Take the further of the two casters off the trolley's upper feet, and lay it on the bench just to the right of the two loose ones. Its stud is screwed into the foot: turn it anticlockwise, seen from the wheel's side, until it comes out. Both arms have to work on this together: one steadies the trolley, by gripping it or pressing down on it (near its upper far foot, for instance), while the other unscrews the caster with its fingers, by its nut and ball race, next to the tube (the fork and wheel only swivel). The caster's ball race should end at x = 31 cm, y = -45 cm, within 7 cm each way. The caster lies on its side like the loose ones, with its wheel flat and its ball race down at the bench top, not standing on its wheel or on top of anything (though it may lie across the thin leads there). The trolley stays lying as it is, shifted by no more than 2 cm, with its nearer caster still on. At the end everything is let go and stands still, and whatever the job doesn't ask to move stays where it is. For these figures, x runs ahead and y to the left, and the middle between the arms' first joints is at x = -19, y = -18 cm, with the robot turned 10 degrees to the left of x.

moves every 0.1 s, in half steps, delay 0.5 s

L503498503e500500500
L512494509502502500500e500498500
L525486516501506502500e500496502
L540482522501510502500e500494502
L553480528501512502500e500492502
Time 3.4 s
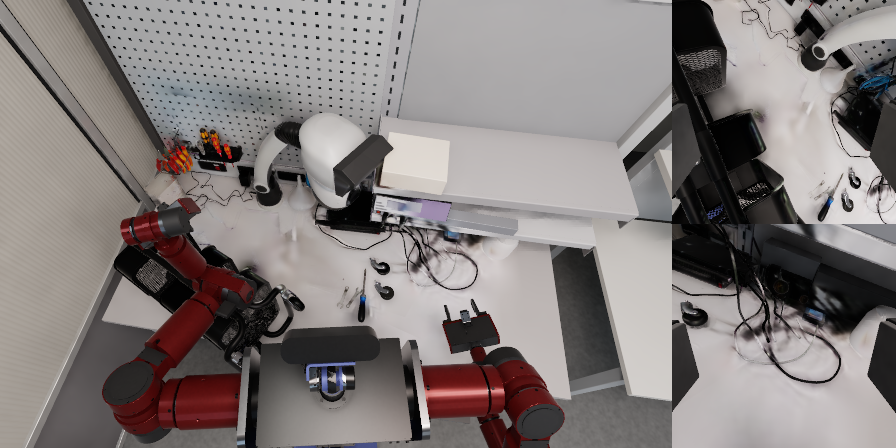C561 R597810344495538592596475515078e602776211 L388731381497580559580466550078e413737337

L566480531501512504500e501492502
L579482530499514504500e501490502
L593490525497516503500e501488502
L601498517493514504500e501488502
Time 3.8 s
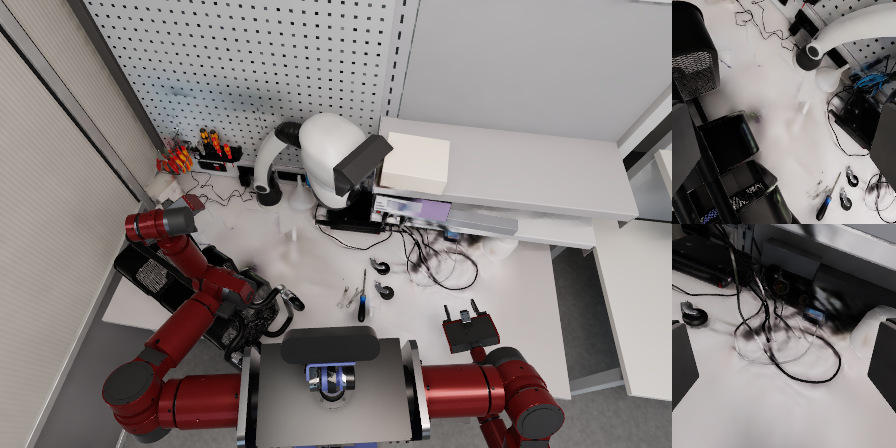C561 R597810344495538592596475515078e602776211 L394729385499580561582466546078e413736337

L605512508489514503500e501486502
L608524498485512502500e503486503
L608538488479510503500e503484503
L601550476476504506500e504482501
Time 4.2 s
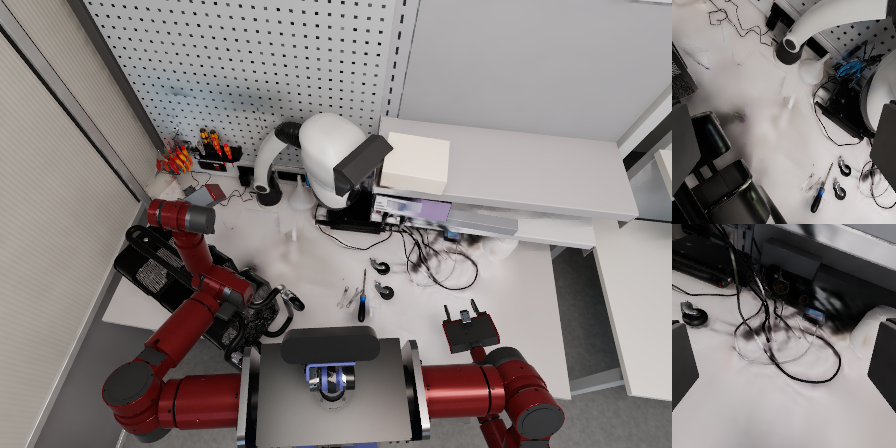C561 R597810344495538592596475515078e602776211 L411725391504580560587468537078e413734337

L592562463471500507500e504484501
L580572454469496507500e506486501
L565578446467490508500e506486501
L548580438464486512500e506486500
